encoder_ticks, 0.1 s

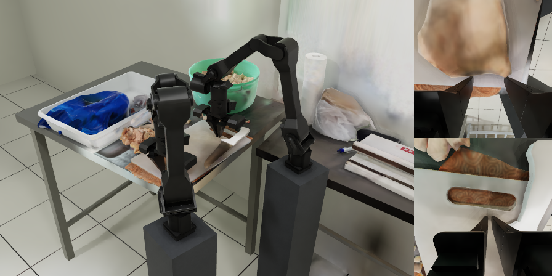R joints 17 105 64 -50 0 89, 295 -141 17, -2 -1 -100, -96 -29 2, 6. L joints -25 85 44 -48 2 51, 200 131 25, -1 -4 -100, -97 -25 2, 49. Camera -660 646 768, 67 -52 -53, -61 -79 0
2236,3241,2774,1482,2048,3066,6,1768,3019,2550,1498,2074,2628,49

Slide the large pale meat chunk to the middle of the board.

2236,3241,2774,1482,2048,3066,6,1732,3079,2610,1506,2077,2592,50
